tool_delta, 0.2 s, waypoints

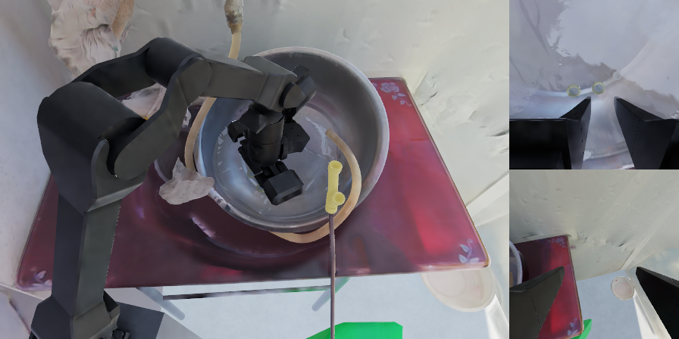R 461 232 241, 17 62 76, 98 -1 -21, 86. L 15 542 331, -2 100 -1, 47 0 -88, 27. Camera 533, 0 84 54, 100 0 0

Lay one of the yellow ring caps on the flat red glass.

L499498499499501501501
